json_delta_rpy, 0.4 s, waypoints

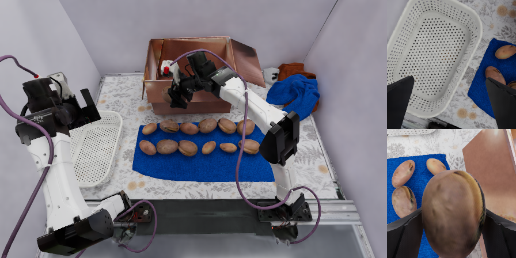R 386 114 241, 17 83 -53, 99 -15 8, 63. L 249 410 304, 68 29 -68, 39 -92 0, 92. Camera -126 23 852, 51 2 -86, 0 -100 -2

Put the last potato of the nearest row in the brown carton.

{"right": {"position": {"x": 25.8, "y": -18.6, "z": 57.6}, "rotation": {"roll": 6.6, "pitch": -5.1, "yaw": -4.6}, "grip": 0.24}, "left": {"position": {"x": 0.0, "y": 0.0, "z": 0.1}, "rotation": {"roll": 0.0, "pitch": -0.1, "yaw": 0.0}}}
